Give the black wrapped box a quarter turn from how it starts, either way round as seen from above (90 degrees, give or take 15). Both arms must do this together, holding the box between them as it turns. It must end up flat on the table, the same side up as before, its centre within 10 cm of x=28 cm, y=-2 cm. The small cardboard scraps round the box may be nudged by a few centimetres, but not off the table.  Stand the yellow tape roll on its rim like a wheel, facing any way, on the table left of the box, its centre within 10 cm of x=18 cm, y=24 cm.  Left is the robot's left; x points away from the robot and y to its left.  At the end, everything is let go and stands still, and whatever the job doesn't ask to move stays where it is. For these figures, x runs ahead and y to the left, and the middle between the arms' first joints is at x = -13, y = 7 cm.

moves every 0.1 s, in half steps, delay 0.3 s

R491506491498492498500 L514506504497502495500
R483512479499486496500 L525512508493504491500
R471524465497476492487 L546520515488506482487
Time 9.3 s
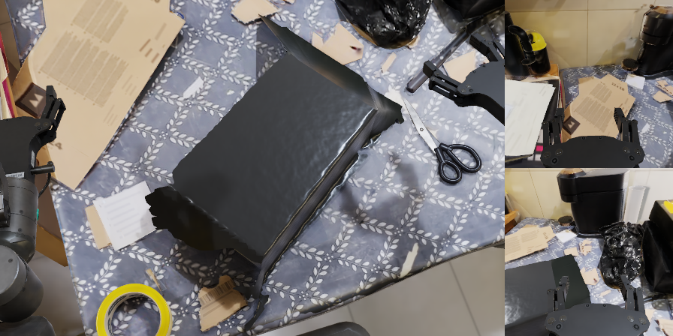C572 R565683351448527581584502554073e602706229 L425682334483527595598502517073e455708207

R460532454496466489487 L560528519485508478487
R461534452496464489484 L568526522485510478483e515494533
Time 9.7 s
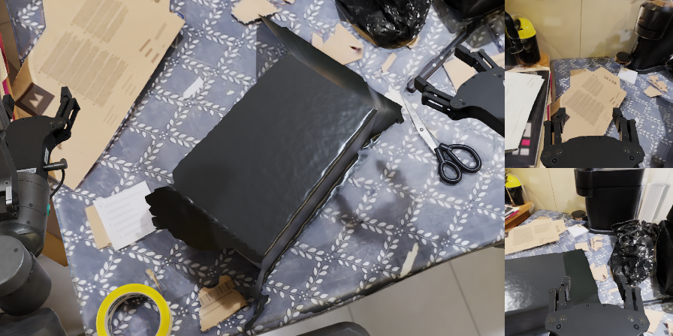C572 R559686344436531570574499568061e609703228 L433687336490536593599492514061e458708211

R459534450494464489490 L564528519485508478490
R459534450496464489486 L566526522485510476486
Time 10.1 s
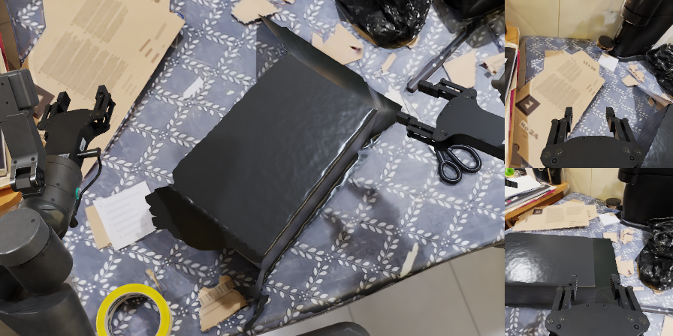C572 R550693334423539551554496584044e617699229 L447694340503547588597477510044e462707218

R459532452496464489490 L558534519483508481490
R459532452496464489486e541460538 L562528519485510480485
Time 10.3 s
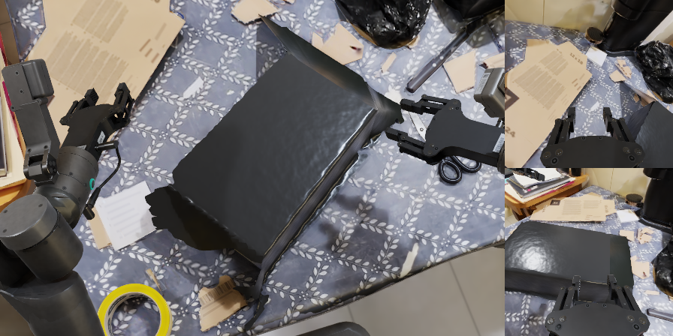C572 R546696328419543540543496590035e621696231 L454696342511551585594467507036e459705220

R461532452496464489490e542456543 L566530520483510477490e500486530
R466532455496468487487 L556526518484508482486
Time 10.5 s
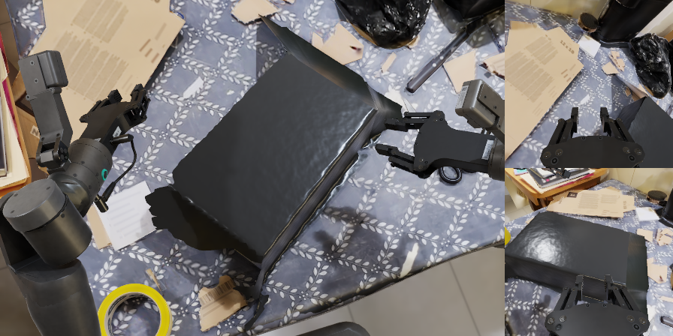C572 R541700323416546528530496595027e624693234 L460700344517555581592461507028e457704222

R469524461497474492491 L546522515488506484491
R474518470497478493495 L541518512490506484495
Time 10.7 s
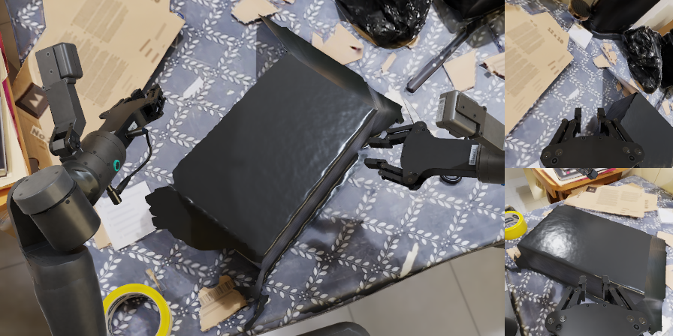C572 R537703318415550517517496598018e628690238 L467703345525559577588453507019e458703225

R486512484499488496500e522468528 L519510507495502491500e481492507
R490508488501490496492e525464524 L515506506495502495491e475492504
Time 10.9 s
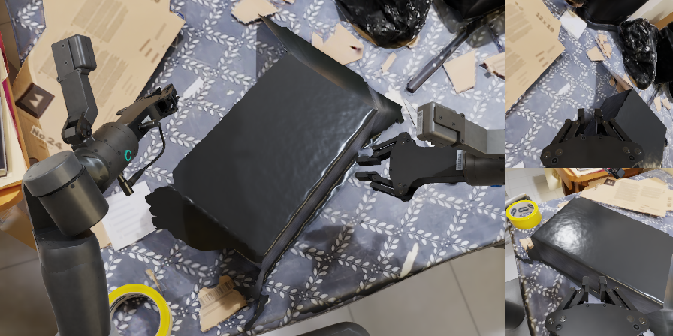C572 R534705313415553508508497600010e629688242 L472705347530560574585449507010e459702228

R490514484499488494492 L515512506494504497491
R488510484498488498500 L519508507495504495500
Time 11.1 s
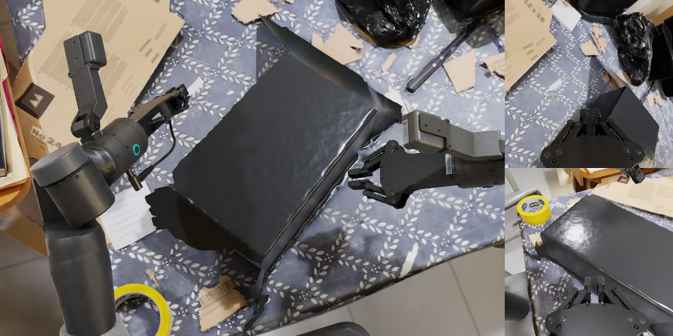C572 R532706311416553503503498600009e630685244 L475706348534560572583444507009e458701229

R492508489498490498500 L514508504495502495500
R491506491498492498500e513474520 L513504506497502493500e469492502
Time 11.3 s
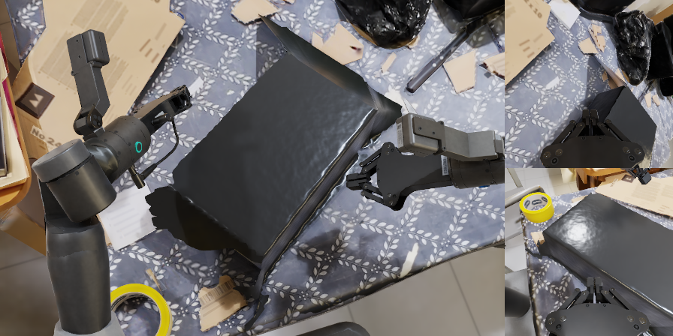C572 R531708310417555499498498600000e632683246 L477707348536561570582444507000e457701229

R491506491500494498500e515470520 L511506506499500494500e458490498
R495510491501494496500 L506512503496500499500
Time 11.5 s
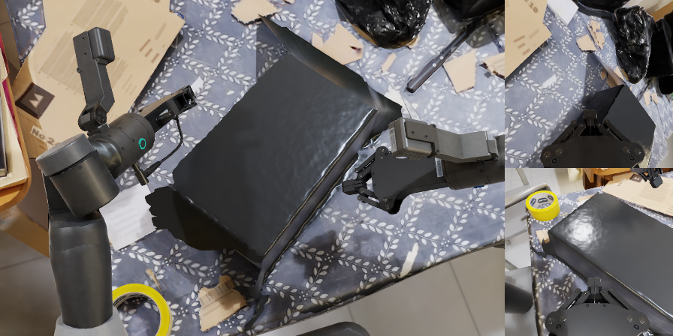C572 R530709308417556496495499600000e632682248 L478708348538562569582443507000e456700230

R492506489498492498500 L514508502496504497500
R495502495 L510502503e471488504
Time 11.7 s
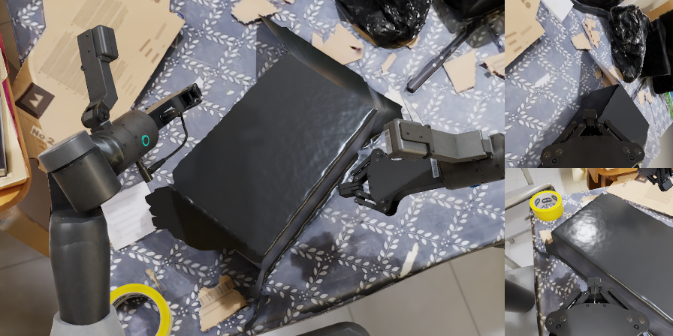C572 R529709308418556494493499600000e633680250 L479709349539561569580440508000e454699230

Re507486509 L504502501e470490500
Re509486505 L496504499
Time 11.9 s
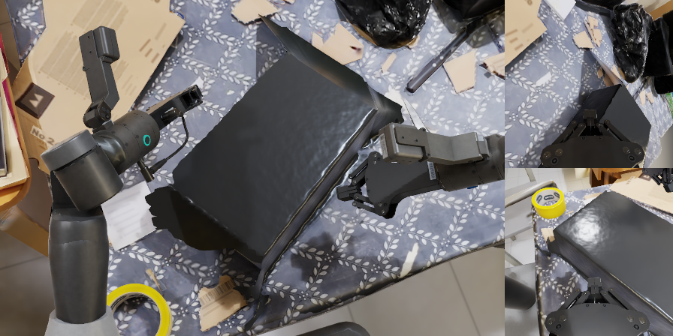C572 R529710306418557492490500599000e633679251 L481710349540562567579440508000e452699231

hold
hold
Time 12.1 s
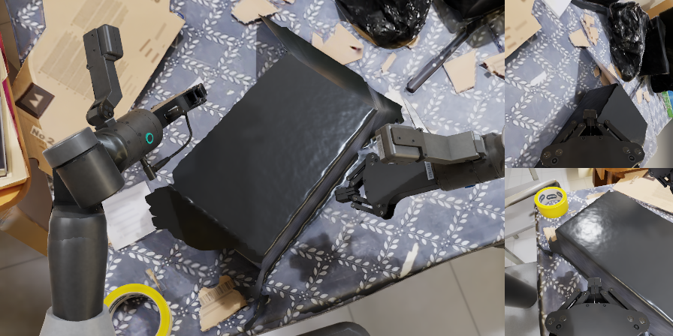C572 R528710306418557491489500599000e633678252 L481710349541562567579439507000e450698231

hold
hold
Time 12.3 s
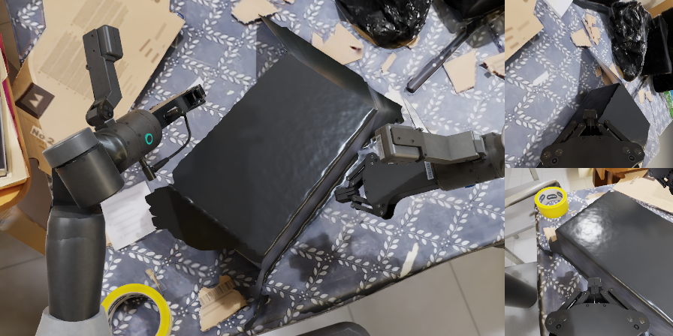C572 R528710306418557491489500599000e634678252 L481710349541562567579439507000e449698231

hold
R501520506500498500500 L500522502498498500500
R502542512500496500500 L501542504498496500500
R501558518500496500500 L504562503498494500500
R501556520500496500500e487506520 L508564499e477502480
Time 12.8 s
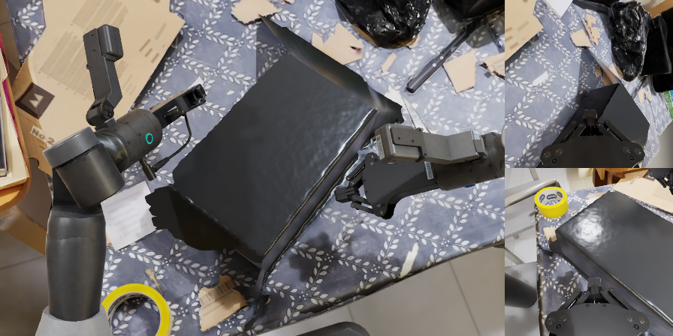C572 R528711307418557491488499599000e633678253 L481710350541561567579439508000e449698230

R500542514e493498521 L507552495498498500500e476500484
R494528515498498498500 L510534489
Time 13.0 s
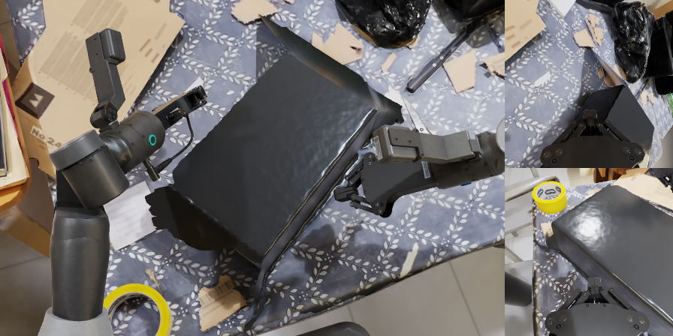C572 R529717309419557490487499599000e632679254 L482716351539561569579439510000e448698229

R485520518 L520520487
R486510512 L516512490
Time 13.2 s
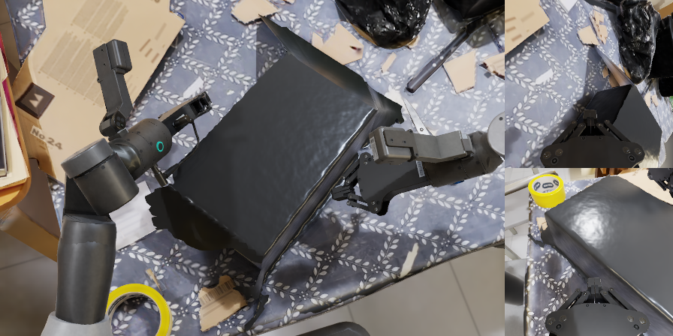C572 R528721310419557489486499599000e630680255 L482721351539562568578439511000e447699228

R486504510 L516504490
R484502512e495492520 L518502488
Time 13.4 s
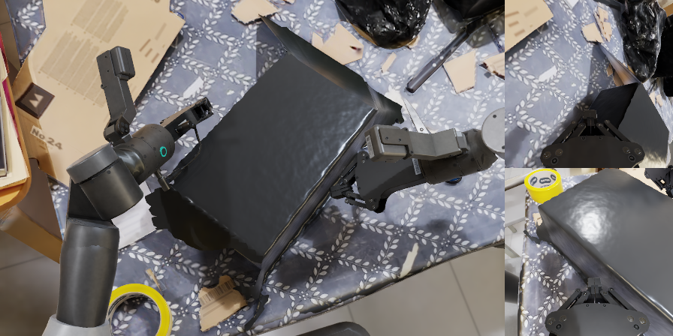C572 R527724312419558488485500599000e629681257 L484723349538562568579439511000e447699227

R482500512e495490521 L520502487
R491500507 L514502490
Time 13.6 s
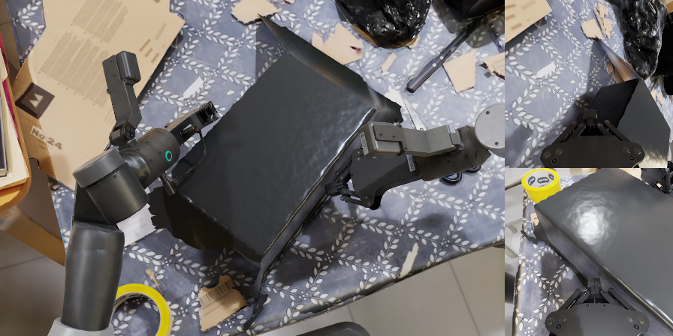C572 R526724313419558488485500599000e628681259 L485724349538562568579439511000e447700226

R489500508 L518504488
R486498512 L522504487
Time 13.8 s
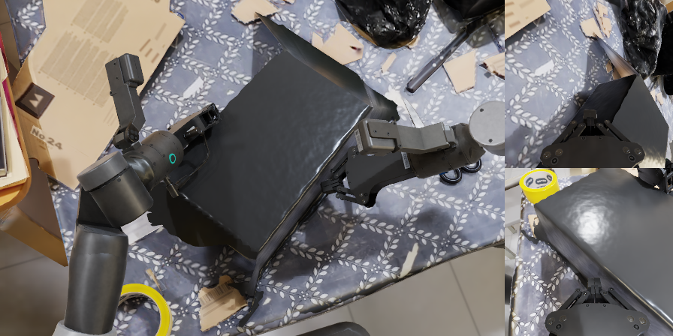C572 R525724314419558487484500599000e627681260 L485724348537562569579439512000e448700225

R484498514 L526506486
R482498516e491494517 L533506483e499504492
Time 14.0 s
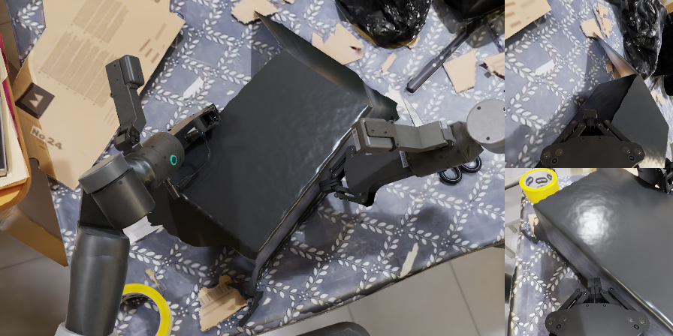C572 R524725314420558487484501599000e627680261 L485723348537562569579440512000e448701225

R484498514e496492516 L531512480e497504492
R488496510 L527518482496506499500
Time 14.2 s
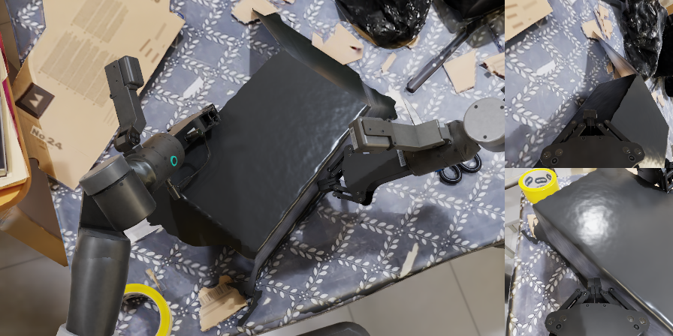C572 R524725315420558486484501599000e626680262 L485723348536561570579440512000e448701224

R490496511 L529518482496506499500
R491496509 L529518482496506499500
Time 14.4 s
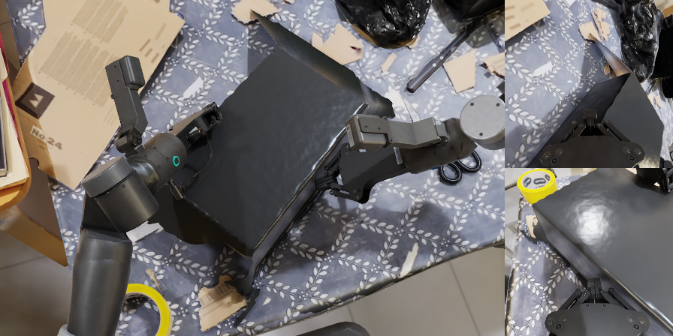C572 R523725315420558486484502599000e626680263 L486722348536561571579439512000e447701224

R491496509 L529518482496506497500
R490494511 L529518482496508497500
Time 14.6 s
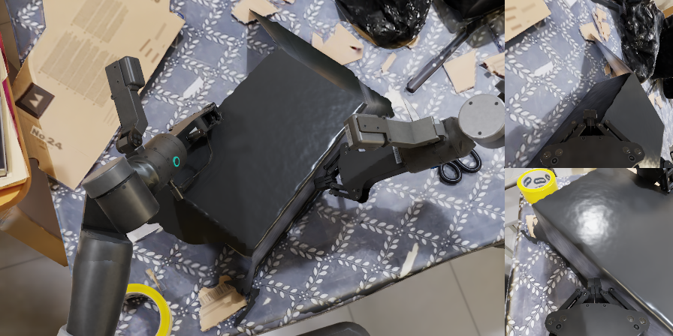C572 R523725315420558486484501599000e626680263 L486722348535561571579440513000e447701224

R491494509 L529518482494508497500
R491496509 L529518482494508497500
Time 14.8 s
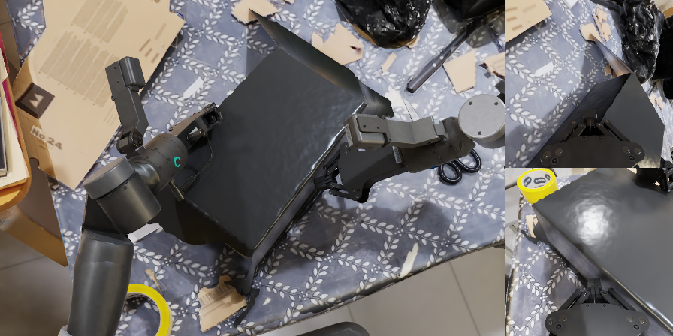C572 R523725315420558486484501599000e626680263 L486722348535561572579440513000e447701224

R491496509 L529518482494508497500
R493484509 L527508484494508497500
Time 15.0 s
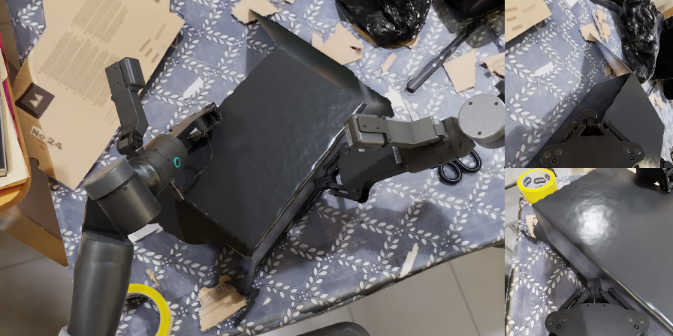C572 R523725315420558486484501599000e626680263 L486722348535561572579440513000e447701224

R495474507 L524498485496508499500
R495464509 L522488485496508499500
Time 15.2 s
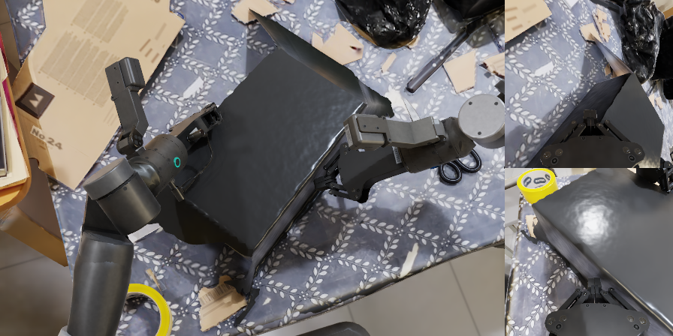C572 R523725315420558486484501599000e626680263 L486722348535561572579440513000e447701224

R494456511503502505500 L524474485499506496500
R495456518505502505500 L523470479501506494500
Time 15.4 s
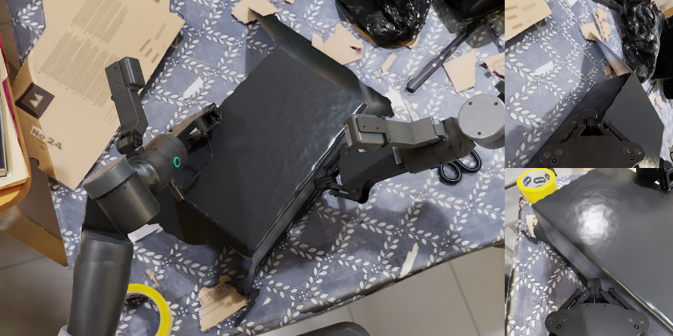C572 R523725315421559486484502599000e626679263 L486722347535562570579441513000e447701224

R499462520505504505500 L522470471503506494500
R502472529503506505500e507482509 L520484457503508496500
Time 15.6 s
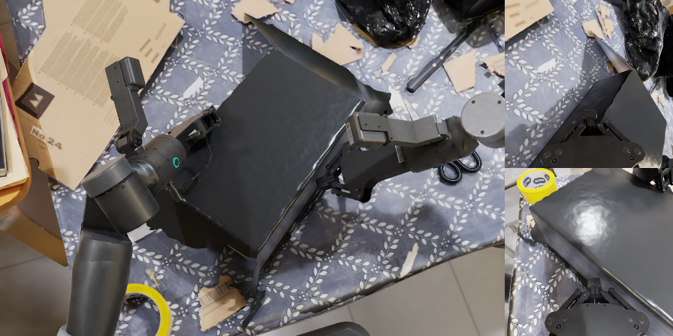C572 R524723315421559487485502599000e627678263 L485721346534564569580441515000e447701224

R503478535503506505500e504484511 L520490448501508496500e483508463
R503484537503508505500 L524492445501508494500e484508459
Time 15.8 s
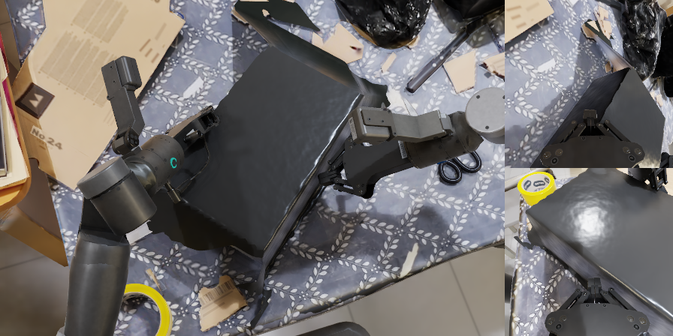C572 R524720316420559488486501599000e628677264 L484719344534563570579441515000e447701222

R497484534503508507500 L530490448503508494500
R491484533503506507500 L534490448501508494500
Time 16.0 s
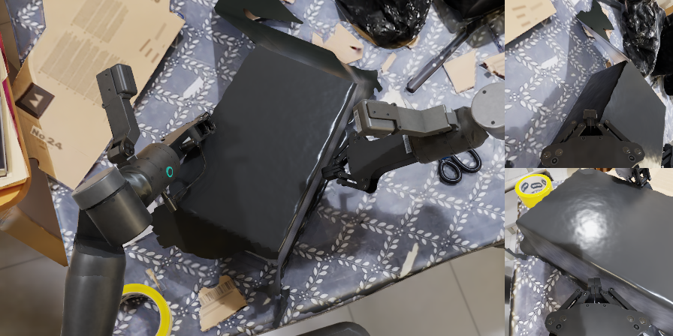C572 R526720320420560490488501599000e628676264 L483719339534564569580441515000e446702219

R485480532503506507500 L534488448501506494500
R482480530501504506500 L536484449503508492500
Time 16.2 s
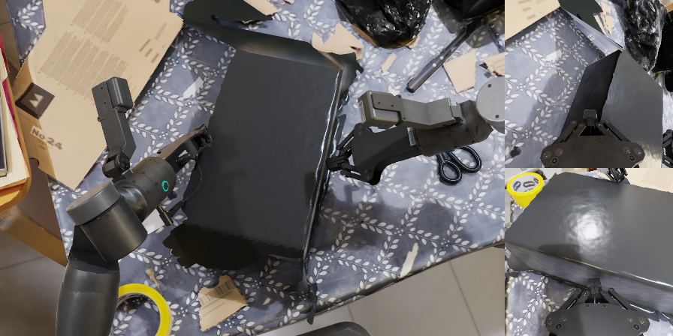C572 R528720323420560493492501600000e628675265 L482719335534564569580442515000e444703215

R482484528501504504500 L540484449503508492500
R478484525501504504500 L541484451503508492500
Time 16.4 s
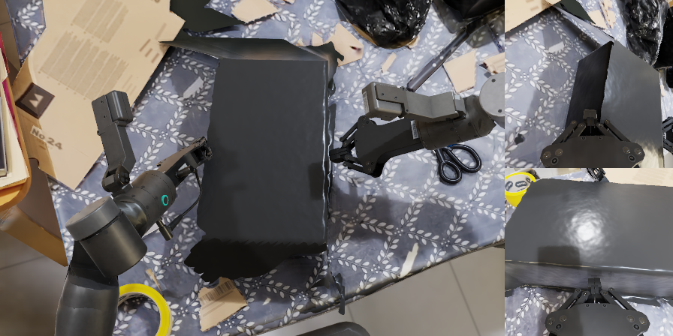C572 R528720327420559495495500600000e627676266 L482719330533565569580443515000e444704211

R474486523501504506500 L543484454503508492500
R469486520501502506500 L545484456503506492500
